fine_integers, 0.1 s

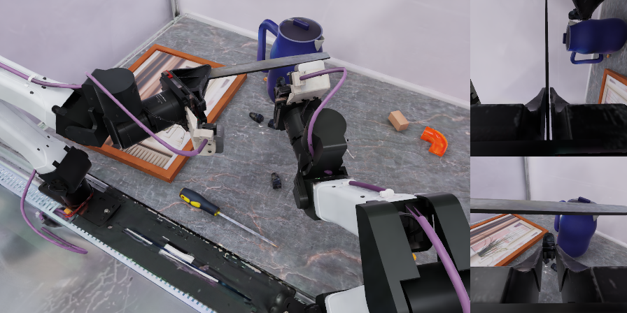R 317 -36 239, 73 66 17, 67 -74 5, 19. L 221 75 300, 91 -41 0, 0 1 -100, 5. Camera -205 -227 716, 54 31 -78, 50 -87 0
31701,-3627,23937,-16090,-6705,-19540,1874,22127,7483,30015,-9710,15154,-15041,518

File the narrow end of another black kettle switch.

32000,-3974,26319,-15081,-5655,-20259,0,22127,7483,30015,-9710,15154,-15041,0
